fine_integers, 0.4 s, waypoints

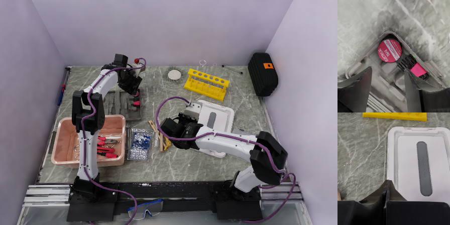R 283 -110 166, 87 -33 -36, -34 -94 2, 0. L 518 178 65, 39 -33 -86, -64 -77 0, 49. Camera -166 9 965, 52 -3 -86, -2 -100 2
28297,-10951,16557,23941,-4092,16358,0,51841,17784,6509,26937,-9700,7434,4871

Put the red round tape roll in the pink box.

28295,-10954,16598,23924,-4095,16369,0,52705,17121,3480,26937,-9702,7557,4794
